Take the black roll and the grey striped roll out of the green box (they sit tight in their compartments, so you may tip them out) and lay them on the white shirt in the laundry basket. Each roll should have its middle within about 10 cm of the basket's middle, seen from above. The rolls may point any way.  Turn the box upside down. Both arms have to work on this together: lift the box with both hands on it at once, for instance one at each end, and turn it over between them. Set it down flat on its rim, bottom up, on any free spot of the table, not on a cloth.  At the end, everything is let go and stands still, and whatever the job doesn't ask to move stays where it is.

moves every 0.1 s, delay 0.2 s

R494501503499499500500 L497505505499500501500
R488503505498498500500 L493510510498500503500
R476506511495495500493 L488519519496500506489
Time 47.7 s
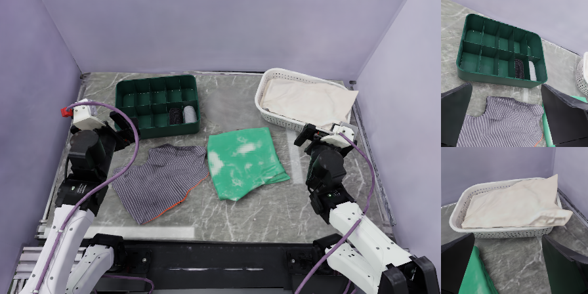C560 R584682370528502596595512472086 L433671366501519598592461507087

R466505515494493500493 L483524527495500509489
R467499517496494501495 L483520528497500509492
R465494519497495501492 L483517529498501510491
R464494519497495502493 L483514528499502510491
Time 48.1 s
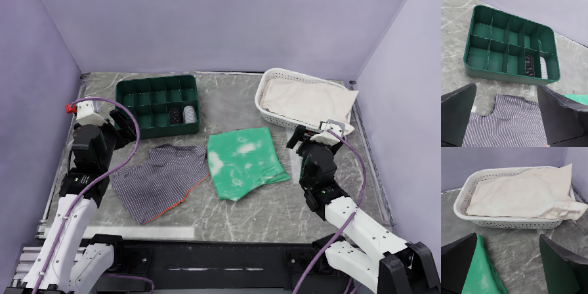C560 R577687373521509597597508479080 L429680371498528596593465512076

R460495521495495502495 L481510530501502510493
R470495516497496502500 L486504525502502509500
R471496516496497502493 L486503526502503509491
R469498517496496501493 L485501529503503509491
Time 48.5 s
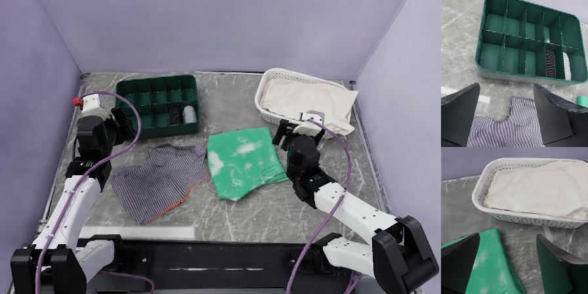C560 R566689378513515598599506486073 L425689377496536593595473515067

R460498521495495501495 L480504534502502510494
R467497517496496501500 L484497530503502508500
R467499516495495501493 L484491532505503508492
R466498516495495502493 L483487535506503509492
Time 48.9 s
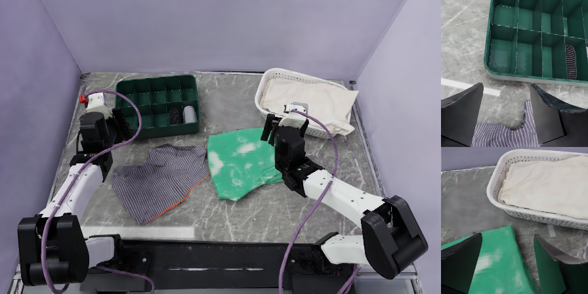C560 R555691384507523597600503492066 L420700384494544589597481516059

R458499520494493502495 L479493540504502510493
R464499516495494502500 L483493534504502508500
R464501516494494501493 L483495532503502508492
R463501516494494501493 L482493533504502508492
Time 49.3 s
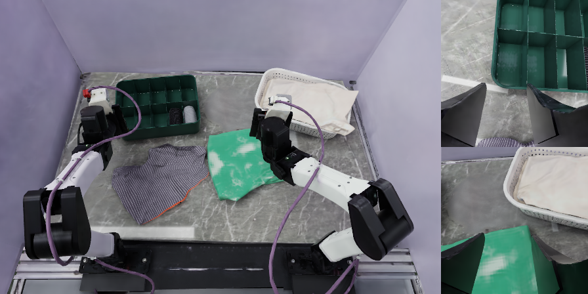C560 R545693389502529596600502497060 L416705391492548587598487515051

R456500520493493501495 L480495538503503508494
R463501515495494501500 L483493532504503507500
R464503514494494500493 L486491526504502506500
R464503514493494500493 L489486522506502505500
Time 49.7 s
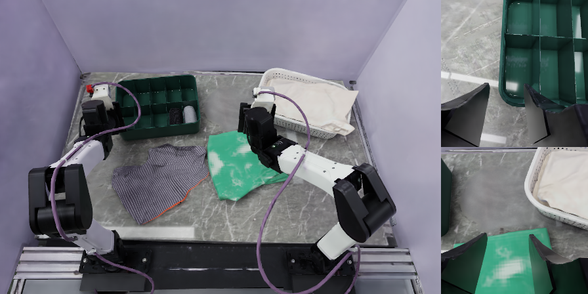C560 R536695394497535594600501503053 L412710397491551585599492515043

R457501519493493500495 L490484524506502505500
R464500515494494500500 L490483522506502504500
R465504513494495500494 L492483518506501504500
R464506513494495500494 L493481515507501503500
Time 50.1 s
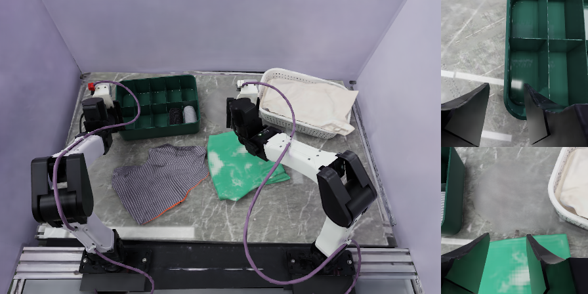C560 R523698400491543590599500510047 L410714401490553584599496514043

R457506518494495500500 L494480513507501503500
R465505514496496500500 L495480513507501502500
R467508513496497500500 L495481513506501502500
R467509513497498500500 L495481513506501502500
